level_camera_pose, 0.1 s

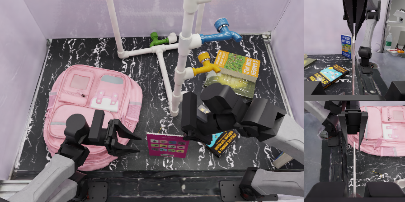R 85 694 280, -72 69 8, 11 0 99, 3. L -70 781 292, 100 1 -10, -10 -1 -100, 39. Camera 953, -2 86 51, 100 3 0
R521673320428569508511500599003 L483695323600501490490499400039

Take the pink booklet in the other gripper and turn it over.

R521673320428569508511500599000 L488694324600501498498499400036
